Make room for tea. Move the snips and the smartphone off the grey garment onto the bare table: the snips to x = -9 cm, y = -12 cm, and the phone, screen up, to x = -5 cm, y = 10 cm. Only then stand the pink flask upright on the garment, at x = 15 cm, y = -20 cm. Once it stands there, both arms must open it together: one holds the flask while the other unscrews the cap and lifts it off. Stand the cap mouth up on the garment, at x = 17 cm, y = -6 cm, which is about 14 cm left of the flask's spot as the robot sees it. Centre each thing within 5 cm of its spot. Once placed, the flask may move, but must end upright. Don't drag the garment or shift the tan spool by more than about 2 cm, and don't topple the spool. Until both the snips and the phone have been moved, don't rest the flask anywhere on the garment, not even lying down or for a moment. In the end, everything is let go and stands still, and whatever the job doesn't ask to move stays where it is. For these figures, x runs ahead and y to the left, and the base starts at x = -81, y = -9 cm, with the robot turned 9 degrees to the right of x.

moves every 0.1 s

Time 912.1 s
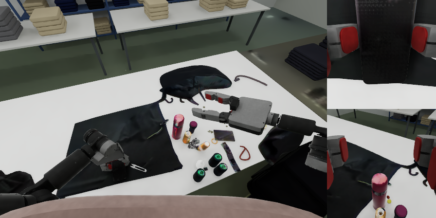C552 R548627359425535557561500580106e663580254 L432732317500600500596500528063e415615260 E500552

L496488493
L495488490
L494488489
L496494494e493504494
L499499498e494502499
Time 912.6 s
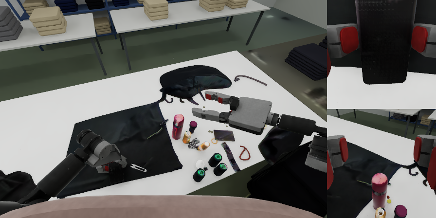C552 R548627359425535557561500580106e663580254 L430726313500600500596500528063e413618254 E500552

hold
hold
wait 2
L497500496500503500490
L495501491500505500490
L489501481500511500490
